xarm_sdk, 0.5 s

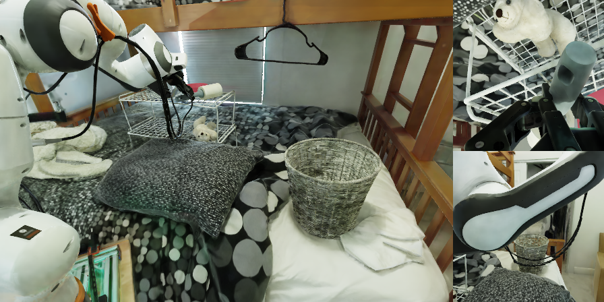R 477 619 355, 50 34 -80, -29 93 21, 24. Camera 247 -357 623, 32 81 -49, 92 -40 -5
arm.set_servo_cartesian([477.3, 619.2, 354.9, 165.3, 34.2, -170.9])
arm.set_gripper_position(234)

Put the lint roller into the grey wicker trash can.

arm.set_servo_cartesian([467.2, 606.1, 401.8, 165.6, 33.7, -170.5])
arm.set_gripper_position(2)
